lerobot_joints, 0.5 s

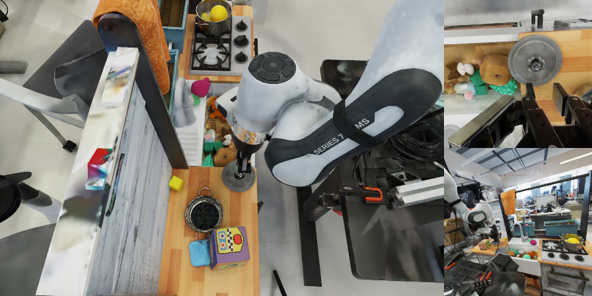R joints 25 43 -15 -119 33 164 -17, 576 62 106, 9 1 -100, 1 100 1, 29. Camera 600 366 775, 4 -45 -89, -100 -7 0
{"j1.pos": 24.9, "j2.pos": 42.9, "j3.pos": -15.3, "j4.pos": -118.8, "j5.pos": 33.3, "j6.pos": 163.6, "j7.pos": -17.3, "grip.pos": 33}

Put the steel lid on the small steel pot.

{"j1.pos": 21.7, "j2.pos": 51.3, "j3.pos": -11.5, "j4.pos": -112.8, "j5.pos": 34.7, "j6.pos": 166.7, "j7.pos": -18.4, "grip.pos": 33}
